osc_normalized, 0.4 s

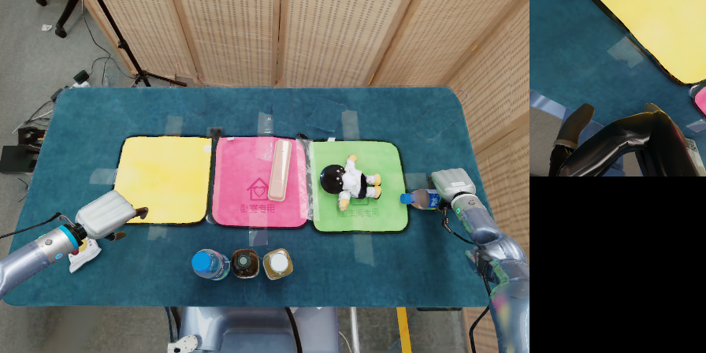R 469 -518 33, -18 21 -96, 98 -1 -19, 58, tips -33 90 119, -45 139 135, -48 85 91, -60 85 75, -70 83 58. L 361 314 127, -29 -30 -91, 72 -70 0, 50, tips 32 89 120, 52 131 135, 49 82 87, 57 80 67, 73 82 57. Camera 234 -23 856, 34 1 -94, 1 -100 0

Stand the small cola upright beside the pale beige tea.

[-0.148, 0.292, 0.296, 0.319, -0.046, -0.055, 0.77, 0.000, 0.000, 0.000, 0.000, 0.000, 0.000, 0.000, 0.000, 0.000, 0.000, 0.000, 0.000, 0.000, 0.000, 0.000, 0.000, 0.000, 0.000, 0.000, 0.000, 0.000, -0.17, 0.000, 0.000, 0.000, 0.000, 0.000, 0.000, 0.000, 0.000, 0.000, 0.000, 0.000, 0.000, 0.000, 0.000, 0.000]
